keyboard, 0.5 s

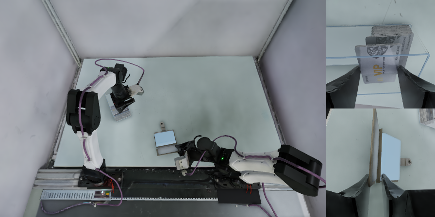R 46 894 304, -86 46 21, -20 -69 69, 16. L -250 890 536, 8 100 0, 42 -3 -91, 54. Camera 944, -2 86 51, 100 2 0

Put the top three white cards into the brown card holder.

R> x1 L> r39 x5
